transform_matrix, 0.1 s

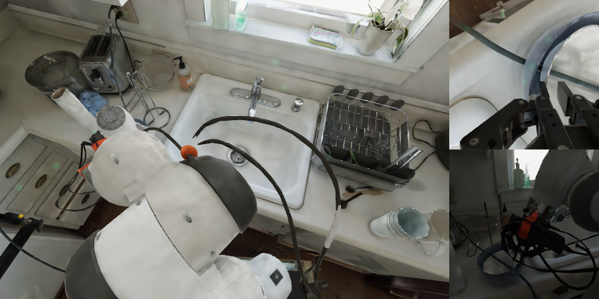R 480 415 75, 27 25 -93, 68 64 36, 18. Camera 97 35 815, 45 2 -89, 4 -100 0
matrix: -0.682 0.681 0.266 0.480 0.731 0.636 0.247 0.415 0.000 0.363 -0.932 0.075; gripper: 0.018

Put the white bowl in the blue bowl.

matrix: -0.682 0.684 0.258 0.474 0.731 0.638 0.240 0.410 -0.001 0.352 -0.936 0.090; gripper: 0.022
